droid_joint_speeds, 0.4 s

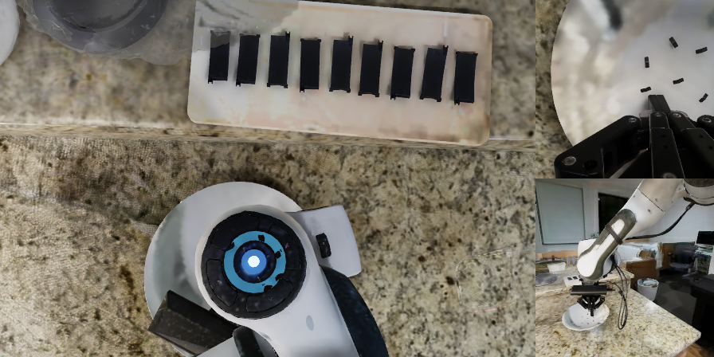R joints 8 24 15 -117 -10 141 58, 547 234 19, -1 -1 -100, 47 88 -1, 2. Camera 554 222 803, 12 1 -99, 3 -100 -1

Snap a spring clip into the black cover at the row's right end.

[-0.15, -0.21, 0.03, 0.18, 0.12, -0.38, -0.41, 1.00]
